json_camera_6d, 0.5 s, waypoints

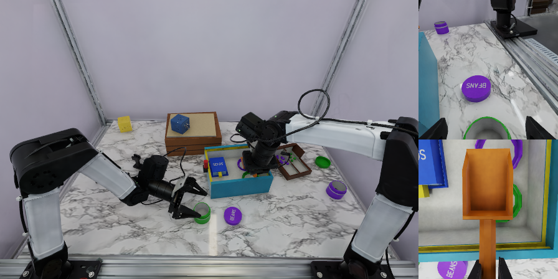R 154 112 697, -6 59 81, 100 -2 9, 13. L -29 208 648, 93 36 1, -24 66 -71, 77. Camera 658, 1 -76 -64
{"right": {"position": [0.154, 0.112, 0.697], "rotation": [-0.063, -0.808, 0.586, 0.996, -0.016, 0.086], "gripper": 0.013}, "left": {"position": [-0.029, 0.208, 0.648], "rotation": [0.262, -0.664, -0.700, -0.241, 0.658, -0.714], "gripper": 0.077}}

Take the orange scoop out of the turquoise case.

{"right": {"position": [0.222, 0.154, 0.580], "rotation": [-0.004, -0.836, 0.549, 0.996, 0.048, 0.080], "gripper": 0.000}, "left": {"position": [-0.029, 0.208, 0.648], "rotation": [0.262, -0.664, -0.700, -0.241, 0.658, -0.714], "gripper": 0.077}}
